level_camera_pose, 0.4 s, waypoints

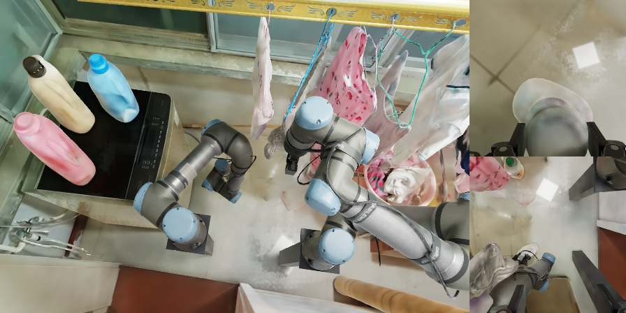R 178 871 335, 1 100 -1, -19 0 -98, 67. L -36 1801 578, 14 99 9, 54 0 -84, 58. Camera 2103, 0 93 37, 100 0 0
R544718334501600499481500402067 L491950395514599509554500416058

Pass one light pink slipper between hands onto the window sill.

R546750329545589490464507407067 L475940393514599509554500416018
